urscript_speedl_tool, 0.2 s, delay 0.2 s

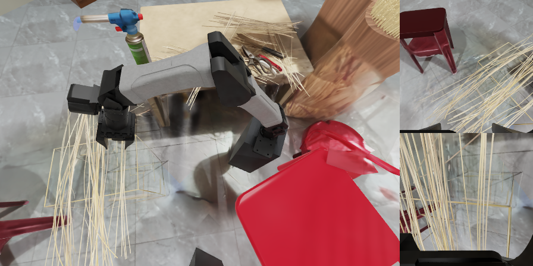R -272 520 164, -39 92 -8, 91 40 9, 50. L -290 367 -167, -69 65 32, 43 1 90, 74. Camera 608, 0 93 38, 100 0 0

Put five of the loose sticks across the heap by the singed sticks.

speedl(in_tool([-0.001, 0.004, 0.005, -0.04, 0.00, 0.01]), a=5) # right
rq_move(83) # right
speedl(in_tool([0.000, 0.000, 0.000, 0.00, 0.00, 0.00]), a=5) # left
rq_move(1) # left
